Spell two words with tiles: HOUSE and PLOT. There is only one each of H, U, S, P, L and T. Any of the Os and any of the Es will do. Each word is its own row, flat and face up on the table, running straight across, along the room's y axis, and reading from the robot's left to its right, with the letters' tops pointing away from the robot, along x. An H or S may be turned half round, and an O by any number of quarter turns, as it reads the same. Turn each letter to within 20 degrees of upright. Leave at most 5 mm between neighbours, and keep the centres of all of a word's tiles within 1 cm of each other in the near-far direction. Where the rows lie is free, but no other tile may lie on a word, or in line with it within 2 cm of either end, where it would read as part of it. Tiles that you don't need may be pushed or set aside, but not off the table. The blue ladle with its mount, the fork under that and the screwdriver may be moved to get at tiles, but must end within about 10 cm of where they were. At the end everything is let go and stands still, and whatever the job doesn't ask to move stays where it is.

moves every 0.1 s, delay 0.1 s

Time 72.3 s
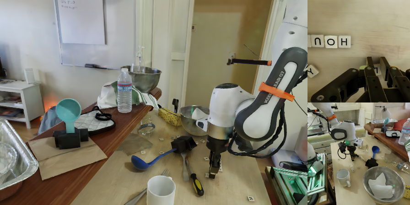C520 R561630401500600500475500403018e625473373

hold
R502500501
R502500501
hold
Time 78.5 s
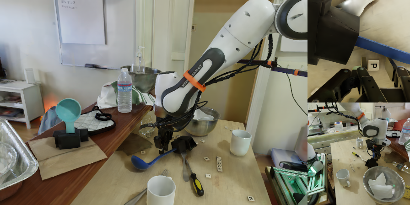C520 R517628435502600498447500415036e594490386

R496506504
R496505503
R496505503
R495505503
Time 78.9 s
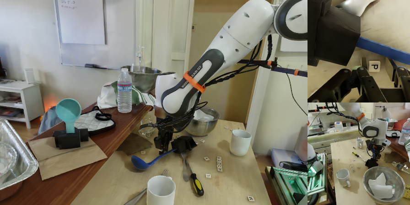C520 R517629435501600499447500415036e594490387

R497505502
R498504501
R499503501
hold
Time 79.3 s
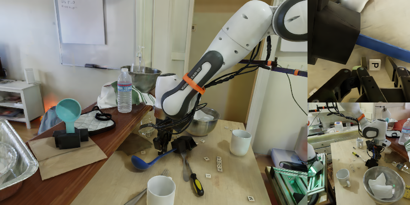C520 R516630436500600500447500415036e593491387

hold
hold
hold
R500499500500500500472
R500499500500500500472
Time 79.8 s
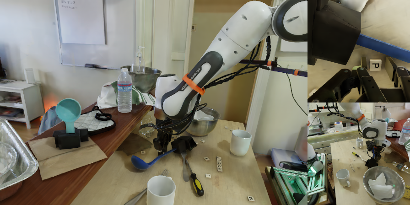C520 R516631436500600500447500415036e593491387

R500499500500500500474
R500499500500500500485
R500499500500500500490
R500499500500500500490
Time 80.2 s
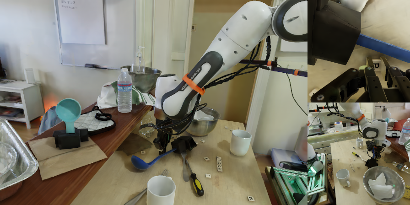C520 R516631436500600500447500415017e593491387

R500499500500500500490
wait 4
R500493500
R500488500
R501472499
R503457497500502499490
R515457486499510498490
R527462477500519498490
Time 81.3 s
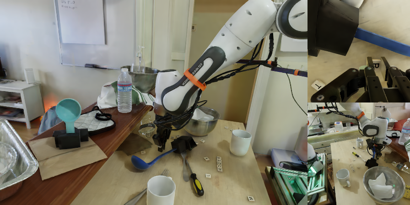C520 R514626436498600500447499415017e595489386

R545477460500533497490
R560489446500544496490
R571500435500552496490
R574505431501557498490
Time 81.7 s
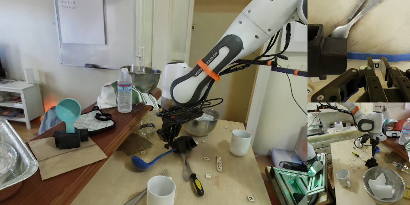C520 R523618427499600499423499437017e606481380

R575513431502558499490
R575519431502559500490
R568521439502553500490
R559522446502548501490
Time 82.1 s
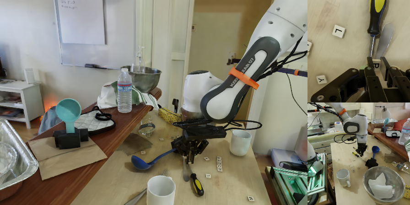C520 R543623407501600499401501488017e618475375

R541515462501534501490
R526508475501523501490
R513501488501513501490
R505498495501507501490
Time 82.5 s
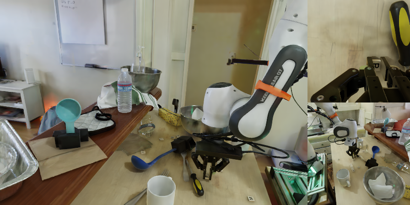C520 R555628397501600499402501520017e623474373

R501497497501504501490
R500497498501503501490
R500497498
R501498498
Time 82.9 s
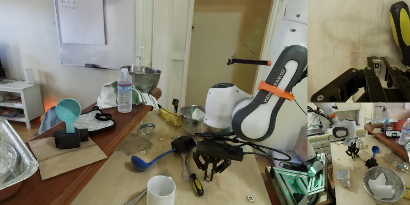C520 R556628396500600499403500525017e624473372

R501498498
R501498498
hold
hold
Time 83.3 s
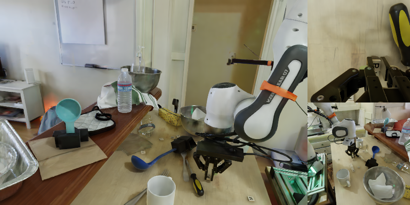C520 R557628395500600500404500527017e625473372

hold
hold
hold
hold
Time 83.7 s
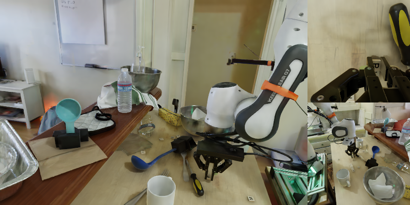C520 R557628395500600500404500527017e626473372

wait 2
R500505500
R500508500
R500510501
R500511501
R499509502
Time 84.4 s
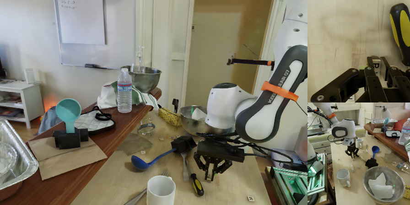C520 R557628395499600500404499527017e625473372

R499508502
R499506503
R499504503
R498504502
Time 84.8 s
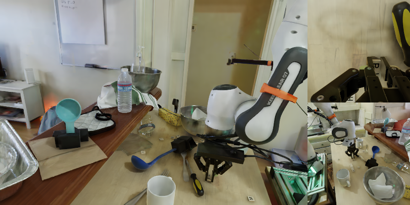C520 R557629395500600500404500527017e624473372

R498504502
R498504502
R498504502
R498504502
R498503501
R498502501
R497500501
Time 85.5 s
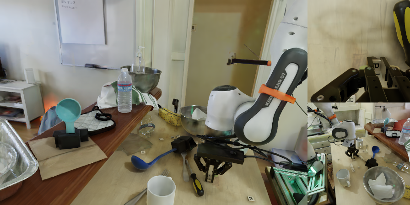C520 R557630396500600500404500527017e623474373

R498499501
R499499500
hold
hold
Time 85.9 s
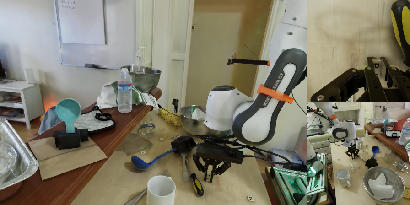C520 R557630396500600500404500527017e622474373

hold
R501500499500500499516
R501500499500500499516
R501500499500500499516
R501500499500500499507
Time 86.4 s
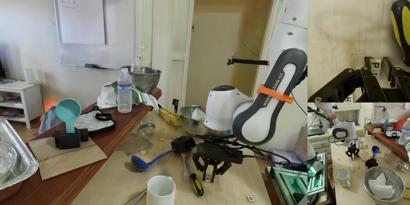C520 R557630396500600500404500527030e622474373

hold
hold
hold
hold
hold
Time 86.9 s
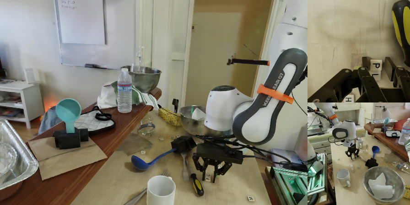C520 R557631396500600500404500527033e622474373

hold
hold
R500494500
R500489500
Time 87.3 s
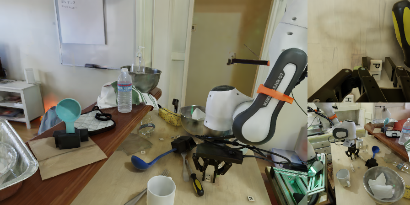C520 R557630396501600500403501526033e622474373

R501476501
R503464503
R515465515503499501500
R528471528505498501500
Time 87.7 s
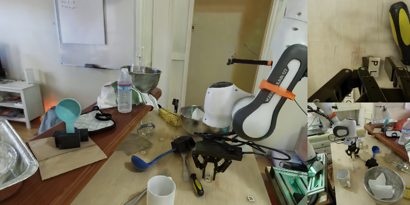C520 R556628396502600500403502526033e625473372

R543482548509496500500
R555491561511495499500
R552496571513494499500
R544497576514493499500
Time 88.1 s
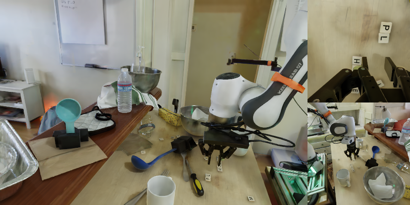C520 R566621411505599511402502520033e636472372

R523499578514492500500
R508502578514491501500
R486507581514491501500
R471512584514491500500
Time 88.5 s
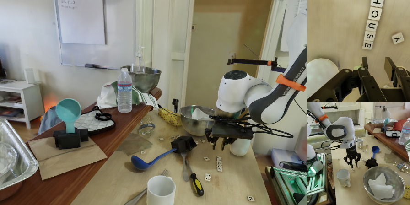C520 R575619436505596527401502513033e636472375

R460516577512492500500
R454518570510493500500
R461518549507494501500
R470516532504496501500
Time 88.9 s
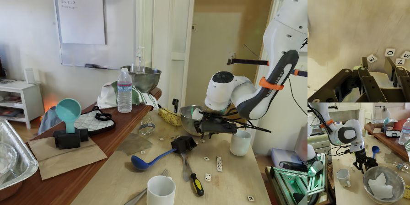C520 R566619458504591542400502506033e624475384

R482513515501497502500
R489508505499498502500
R493505499499498502500
R495503496498498502500
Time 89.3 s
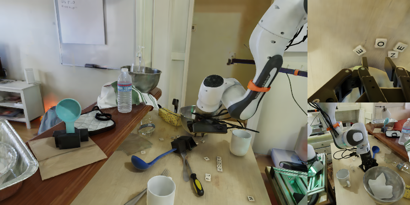C520 R562622465504589545400502504033e617479389

R496503495498498502500
R496503495498498502500
R497503495
R499503496
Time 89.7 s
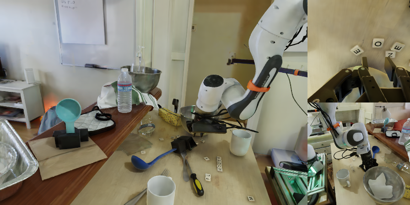C520 R560622465502590544400501503033e616479389

R501503497
R502502498
R502500498
R502499499
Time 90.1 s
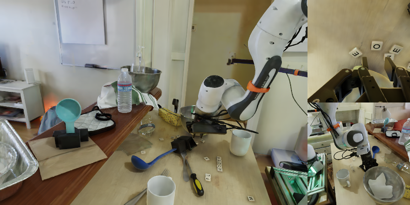C520 R560623464501590544400500503033e616479390

R501499499
hold
hold
hold
